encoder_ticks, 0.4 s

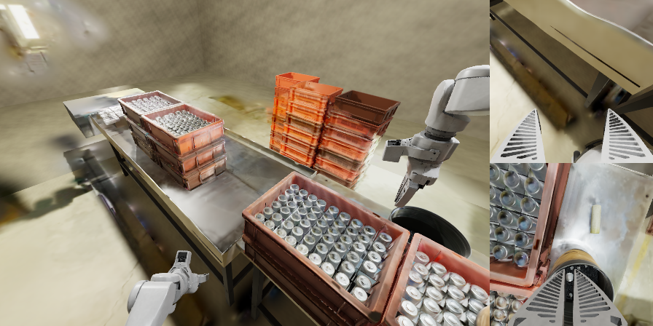R joints 75 -67 -139 -95 27 -49 65, 498 -470 328, 1 -7 -100, 86 -50 4, 13. L joints 67 1 0 -101 0 53 1, 441 242 -47, 50 2 -86, 0 -100 -3, 119. Base. Camera 57 27 799, 81 0 -58, 0 -100 0
2900,1282,466,965,2357,1486,2788,13,2816,2060,2050,898,2049,2655,2057,119,0,0,2048

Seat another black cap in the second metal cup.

2941,1264,494,842,2400,1493,2802,0,2816,2060,2050,897,2049,2655,2057,119,0,0,2048
